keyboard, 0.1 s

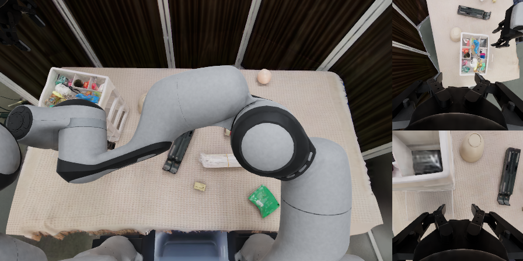R -329 699 224, 6 98 18, 97 -1 -23, 68. L -467 465 475, 15 99 -3, -19 0 -98, 85. Camera 843, 0 93 37, 100 0 0

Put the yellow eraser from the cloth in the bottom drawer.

R> d26 f5 s9 k1
